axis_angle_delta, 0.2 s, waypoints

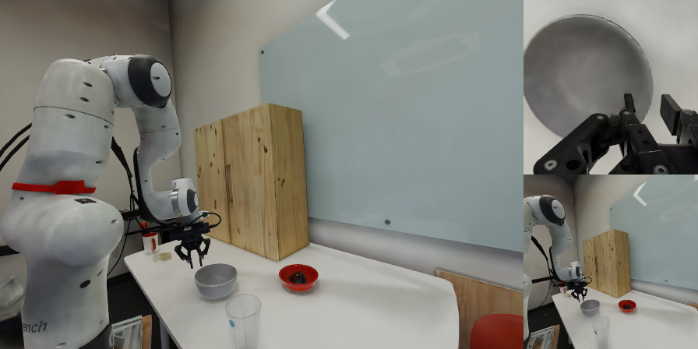R 272 376 133, 10 1 -100, -98 20 -9, 31. Camera 156 -485 511, 45 89 -5, 89 -45 -6

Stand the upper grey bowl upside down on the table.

position: -0.4 0.1 -1.3; rotation: -0.43 0.51 0.74 0.4; gripper: 3.2
